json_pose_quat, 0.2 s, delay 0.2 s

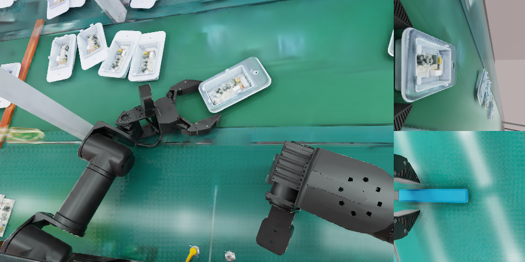R 311 -195 18, 22 -8 -97, 34 94 0, 44. L 517 16 5, 47 -82 -33, -87 -50 0, 108. Camera 156 -204 712, 33 33 -88, 11 -94 -32
{"right": {"position": [0.311, -0.195, 0.018], "rotation": [0.118, 0.172, 0.978, -0.019], "gripper": 0.044}, "left": {"position": [0.517, 0.016, 0.005], "rotation": [0.291, 0.705, -0.407, 0.502], "gripper": 0.108}}

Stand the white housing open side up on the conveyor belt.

{"right": {"position": [0.313, -0.196, 0.039], "rotation": [0.117, 0.173, 0.978, -0.019], "gripper": 0.049}, "left": {"position": [0.512, 0.027, 0.027], "rotation": [0.291, 0.703, -0.406, 0.506]}}
